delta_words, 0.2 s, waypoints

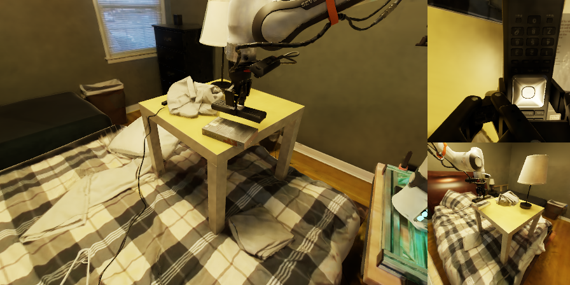R 82 322 679, 0 100 1, -57 1 -82, 50. Camera 413, 0 56 83, 100 0 0

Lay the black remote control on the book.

R left 17 down 12 near 9 ccw 2 close 41
